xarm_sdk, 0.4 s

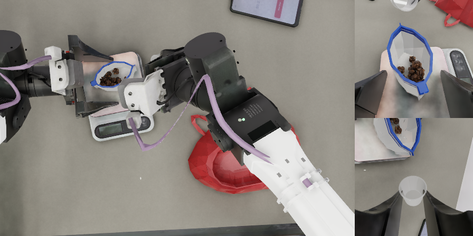R 422 -26 108, 35 62 -70, 82 16 55, 34. L 392 84 52, 11 -97 -20, -99 -13 6, 89. Camera 302 0 706, 2 -9 -100, 2 -100 9
right.set_servo_cartesian([421.7, -26.1, 108.2, 142.1, -26.8, 120.1])
right.set_gripper_position(321)
left.set_servo_cartesian([391.5, 84.2, 52.5, 163.6, -78.2, -66.6])
left.set_gripper_position(831)

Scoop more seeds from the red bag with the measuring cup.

right.set_servo_cartesian([415.6, -33.0, 111.8, 147.2, -53.3, 117.8])
right.set_gripper_position(226)
left.set_servo_cartesian([396.6, 80.8, 68.0, 173.1, -67.9, -71.3])
left.set_gripper_position(837)
